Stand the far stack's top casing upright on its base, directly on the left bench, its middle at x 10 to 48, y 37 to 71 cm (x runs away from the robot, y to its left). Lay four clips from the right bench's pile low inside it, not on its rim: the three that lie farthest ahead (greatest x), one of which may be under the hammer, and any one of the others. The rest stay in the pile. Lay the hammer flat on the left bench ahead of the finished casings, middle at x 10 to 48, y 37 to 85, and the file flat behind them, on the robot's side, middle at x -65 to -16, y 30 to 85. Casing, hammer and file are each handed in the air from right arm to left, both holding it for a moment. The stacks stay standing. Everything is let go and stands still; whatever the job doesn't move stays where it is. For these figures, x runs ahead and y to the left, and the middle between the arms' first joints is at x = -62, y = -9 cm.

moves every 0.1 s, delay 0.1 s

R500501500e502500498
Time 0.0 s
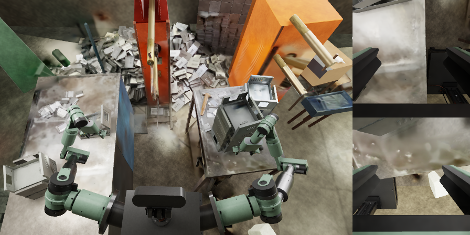C561 R602802359500600499600500496076e646774334 L376800384500600501600500497077e347778350

R501503501501501501500e507499494 L498500500
R504506501501501502500e513499487 L497500500
R507510500501501503500e520498479
R509513500502502503500e526496473
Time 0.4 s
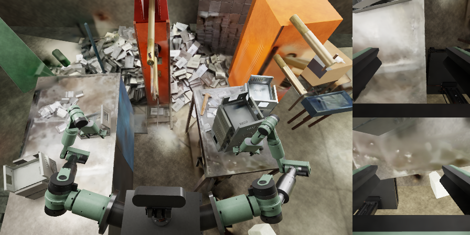C561 R603805359498600500600502495076e650774329 L376800385501600501600499497077e347778350

R512514500503502503500e530493467
R516515500503502503500e533489463
R519516500504502503500e535483458
R522515500505502502500e536477456
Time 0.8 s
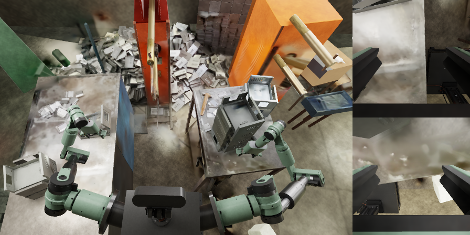C561 R609812359493600504599507492076e662770315 L376800385501600501600499497077e347778350

R525513500505501501500e535471456
R527510501506500500500e533464457
R527507501506499500500e531458459
R527505502507497499500e528452463
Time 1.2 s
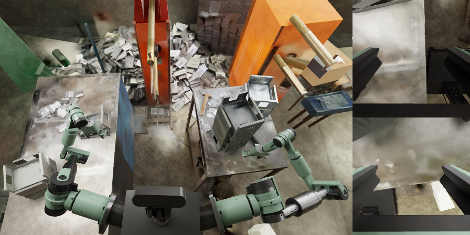C561 R619817360492599512599509493076e675758297 L376800385501600501600499497077e347778350

R526502502507496498500e524447468
R524500502507495497500e520443475
R520498504506493497500e515442482
R515497504506492497500e511442489
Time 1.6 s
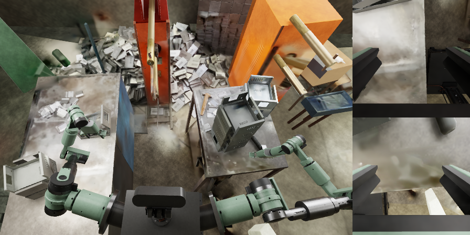C561 R630818361494597522600506501076e684736284 L376800385501600501600499497077e347778350

R510496504506491498500e507443494
R505496503505490498500e503445500
R501496503504490499500e500450506
R497497504503490499500e497455510
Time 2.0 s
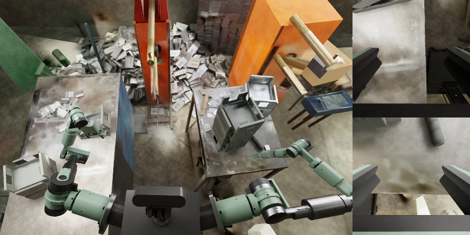C561 R635817363494595530599501516076e687714282 L376800385501600501600500497077e347778350

R493499502503491500500e496461514
R491497504503491500500e494467513
R492493508504493500500e493474511
R492501499501495501500e493473513
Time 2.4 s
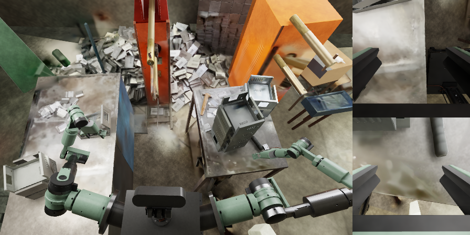C561 R632815366491594533596499530076e686701286 L376800385501600501600500497077e347778350

R493502497500496501500e492472516
R492497503501498502500e491469518
R495498501e491466518
R497499500e491467518
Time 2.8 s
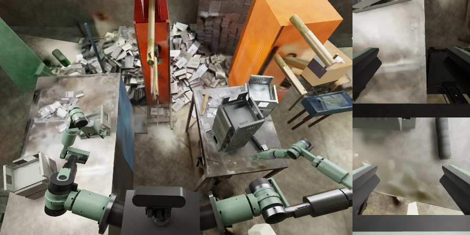C561 R631817365488594533594500534076e686701286 L376800385501600501600500497077e347778350

R496497502e490466518
R497499499e490465518
R497497502e490464519
R499501498e490465518
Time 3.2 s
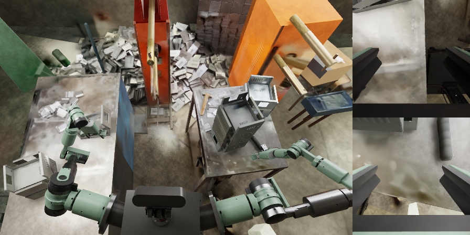C561 R630816365488594533594500535076e686702286 L376800385501600501600500497077e347778350

R499498501e490465518
R499501498e490465518
R501502498e491467518
R499497504e491465519
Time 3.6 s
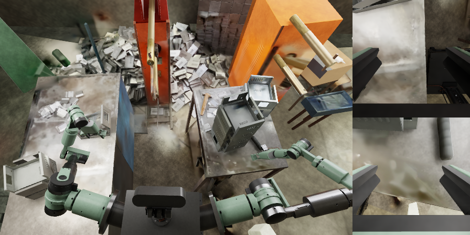C561 R630817365488594533594500535076e686702286 L376800385501600501600500497077e347778350

Re490464519
Re491466518
R499498503e491467518
R501502498e491467518
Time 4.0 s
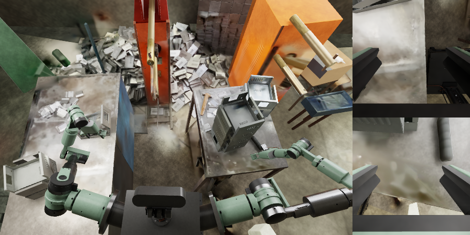C561 R630816365488594533594500535076e686701286 L376800385501600501600500497077e347778350

R500498502e490466518
R500501498e491465518
R501502497e491467518
R499497504e491467518
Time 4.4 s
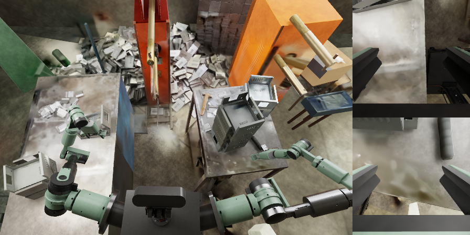C561 R630817365488594533594500534076e686702286 L376800385501600501600500497077e347778350

Re490467518
R501502497e491468517
R501502497e491468518
R499498504e491469518
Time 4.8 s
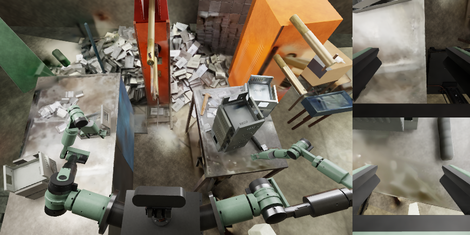C561 R630816365488594533594500534076e686701286 L376800385501600501600500497077e347778350

Re491468518
R499499502e491467518
R500501498e491466518
R500498502e490465518
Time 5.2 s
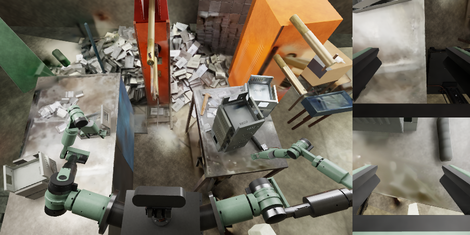C561 R630816365488594533594500535076e686702286 L376800385501600501600500497077e347778350

R501502498e491466518
Re491467518
R499497504e490467518
R501501498e490465518
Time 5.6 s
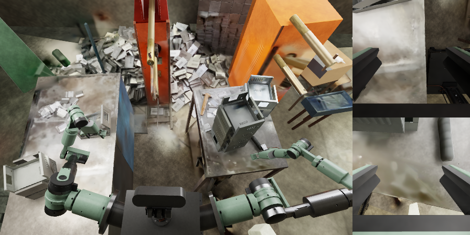C561 R629816366487593533594500534076e686702286 L376800385501600501600500497077e347778350

R501502498e491466518
R499498504e491468518
R501501498e491465518
R500498502e490465518
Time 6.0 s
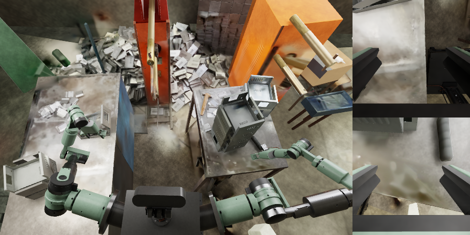C561 R630816366487593533594500534076e686702286 L376800385501600501600500497077e347778350

R501503496e491467518
R499498503e491468518
Re491466518
R500499502e490466518
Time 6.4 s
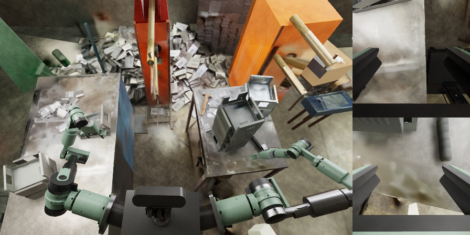C561 R630816365488594533594500534076e686702286 L376800385501600501600500497077e347778350

R501502498e491466518
R500499502e490466518
R500501498e490465518
R499498502e490466518
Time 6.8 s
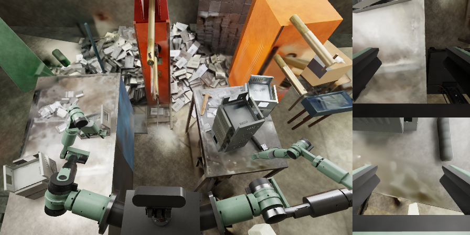C561 R630816365488594533594500534076e686702286 L376800385501600501600500497077e347778350

R501502498e490465518
Re490465518
R500501498e490465518
R500498502e490465518
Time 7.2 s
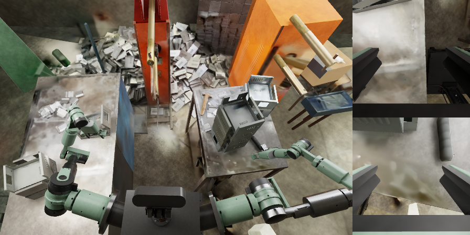C561 R630816365488594533594500535076e686702286 L376800385501600501600500497077e347778350

R501501498e490465518
R501502497e491466518
Re491467518
R499498503e491468518
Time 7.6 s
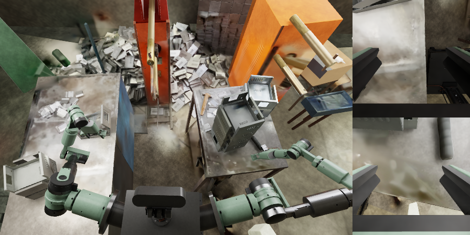C561 R630816365488594533594500535076e686702286 L376800385501600501600500497077e347778350

Re491467518
R500498503e491467518
Re491466518
R500498502e491467518
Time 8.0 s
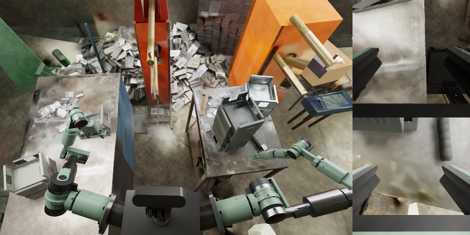C561 R630816365488594533594500535076e686701286 L376800385501600501600500497077e347778350

R500501498e491467518
R501502497e492470517
hold
R496496508
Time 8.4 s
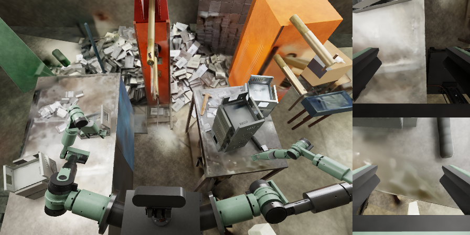C561 R631817363489594531594500534076e684694289 L376800385501600501600500497077e347778350

R494494511503499501500
R497497505
R498498503
R498498504e498495505
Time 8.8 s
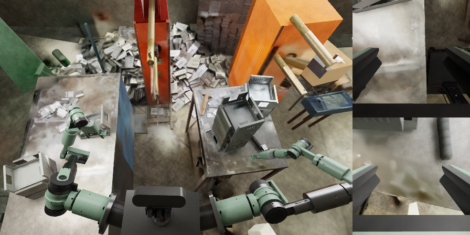C561 R630816365488594533594500534076e684694289 L376800385501600501600500497077e347778350

R499500501
hold
hold
hold
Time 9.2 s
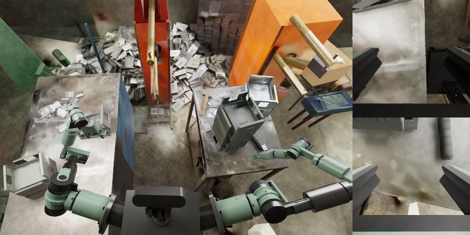C561 R630816365488594533594500535076e684693290 L376800385501600501600500497077e347778350

hold
hold
R501500502e499497502
R503501506501501500500e498495504
R507503511503502501500e497493506
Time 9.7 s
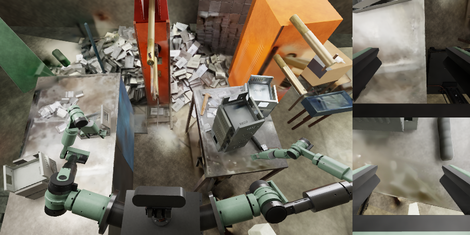C561 R630816366488593533594500534076e684692291 L376800385501600501600500497077e347778350

R510504515504502501500e496491508
R513504520505502501500e495489512
R515506522506502502500e494488515
R517506524506502502500e493489518
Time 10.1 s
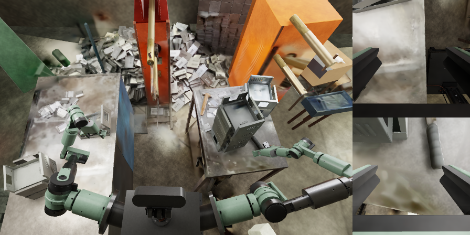C561 R635818373487591540595500532076e682689295 L376800385501600501600500497077e347778350

R517507526507501502500e492490521
R516508526507500502500e491492524
R515509523507499502500e491495526
R513509521507499503500e491498527
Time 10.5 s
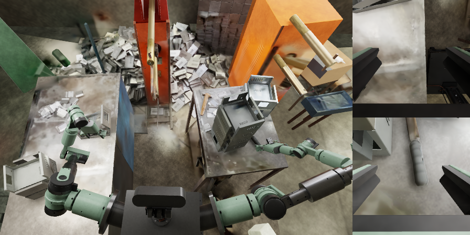C561 R642820384485585550595499530076e679685304 L376800385501600501600500497077e347778350

R510510518507497503500e491501528
R506511514507494503500e491505527
R504511510506496505500e492508526
R500511505505495505500e492510524
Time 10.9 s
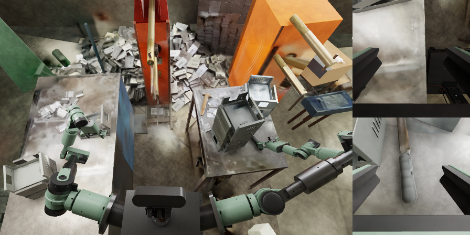C561 R646823392478578559594500535076e676686315 L376800385501600501600500497077e347778350

R498511502504495505500e493512522
R497510499504494504500e494513519
R496509496503495504500e495513516
R496508495502496504500e496511512
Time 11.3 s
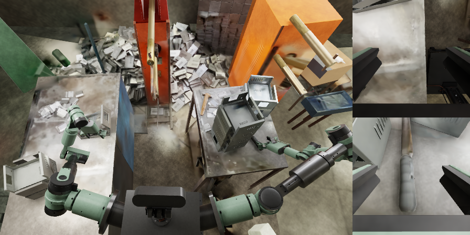C561 R645827394468572562591504542076e673690323 L376800385501600501600500497077e347778350

R496506496501497503500e498509508
R498504497e499505505
R499502499e499502502
hold
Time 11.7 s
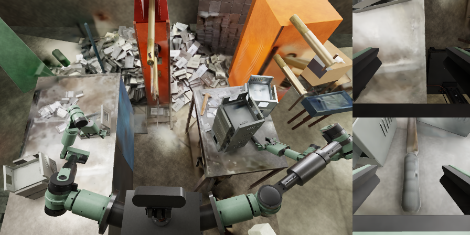C561 R644829393464570562589506545076e672693327 L376800385501600501600500497077e347778350

hold
hold
hold
R497504503500500501472
R495508507500500501472
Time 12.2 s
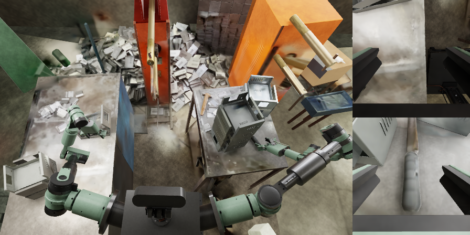C561 R644829393464570562589506545073e672694327 L376800385501600501600500497077e347778350

R496508506500500500479
R496508507
R495509508500500500506
R496507506
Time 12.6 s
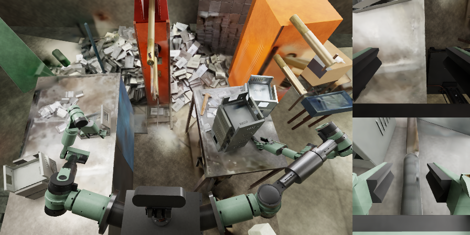C561 R642832396463570562589507545046e671697331 L376800385501600501600500497077e347778350

R496508506
R496510508
R496508506
R497509505
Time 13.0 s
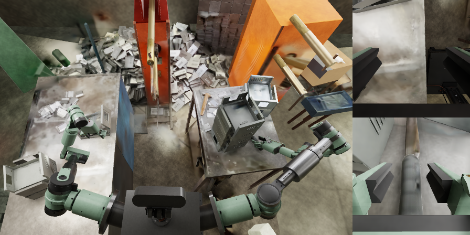C561 R640836399463570562589507545047e669700334 L376800385501600501600500497077e347778350

R497512505
R496513505
R497509503
R499503501500500500460
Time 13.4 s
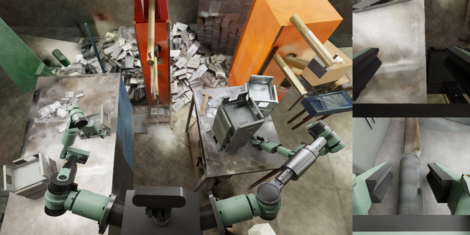C561 R639840401463570562589507545047e668704337 L376800385501600501600500497077e347778350

R500501500500500500460
R500500500500500500463
R500500500500500500470
R500500500500500500470
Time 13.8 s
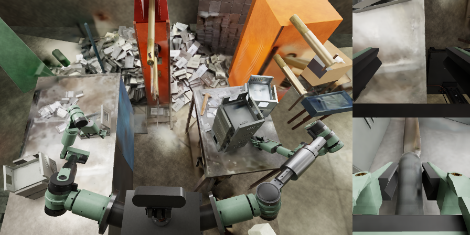C561 R639840401463569562589506545031e668705337 L376800385501600501600500497077e347778350

R500500500500500500470
R502497495
R504494490
R504493488
R504493489
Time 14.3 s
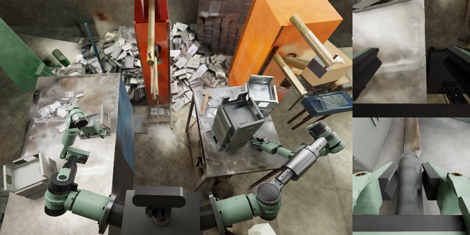C561 R639840398463570561589507546031e668704336 L376800385501600501600500497077e347778350

R504493489
R504493489
R503495493
R504496492
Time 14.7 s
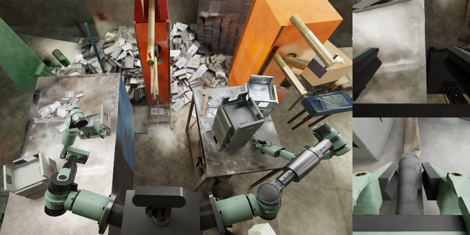C561 R641838393463570561589507546031e671701332 L376800385501600501600500497077e347778350

R505497489
R505497488
R506497488
R506497487
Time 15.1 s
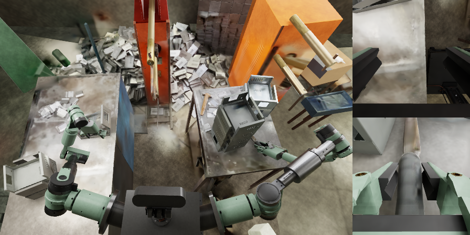C561 R643836389463570561589507546031e672700330 L376800385501600501600500497077e347778350

R506497487
R505497488
R503498493
R504498493
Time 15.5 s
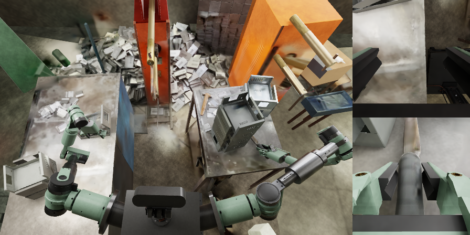C561 R645835384463570561589507546031e673699327 L376800385501600501600500497077e347778350

R506496490
R508496488
R507496488
R507495489
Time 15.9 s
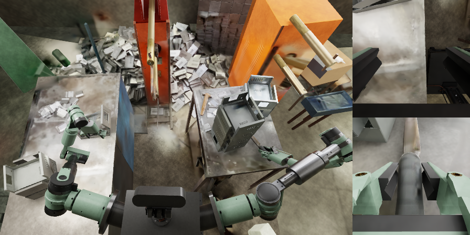C561 R648834379463570561589507546031e674697324 L376800385501600501600500497077e347778350

R506495489
R506496490
R504497493
R504497495
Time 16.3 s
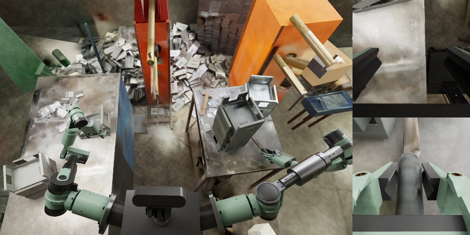C561 R650833375463570561589507546031e676696322 L376800385501600501600500497077e347778350

R504496495
R505495494
R504495495
R503496496
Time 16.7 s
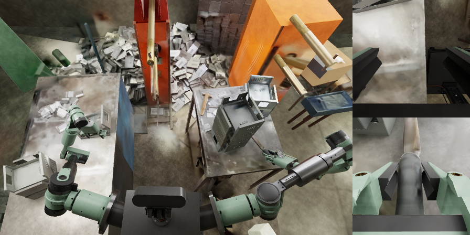C561 R652831372463570561589506546031e676694320 L376800385501600501600500497077e347778350

R503496496
R503496496
R503497497
R502497498
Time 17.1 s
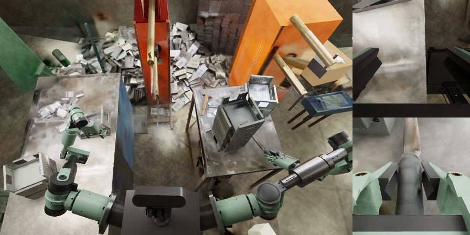C561 R653830370463570561589506546031e677693318 L376800385501600501600500497077e347778350

R502498498
R502498498
R501498498
R501498498
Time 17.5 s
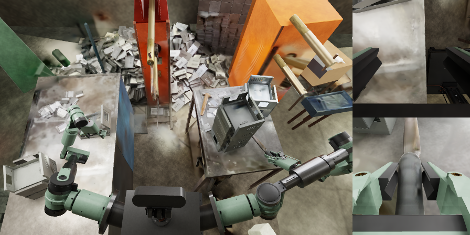C561 R654829369463570561589506546031e677693317 L376800385501600501600500497077e347778350

R501498499
R501498499
R501498499
R501498499
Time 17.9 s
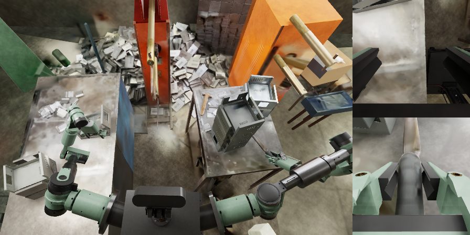C561 R654829369463570561589506546031e677692316 L376800385501600501600500497077e347778350

R501498499
R501498499
R501498498
R501498498
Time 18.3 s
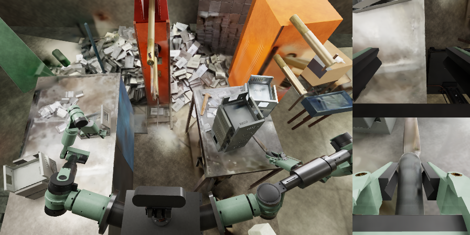C561 R655828368463570561589506546031e677692315 L376800385501600501600500497077e347778350

R501498499
R501498499
hold
hold
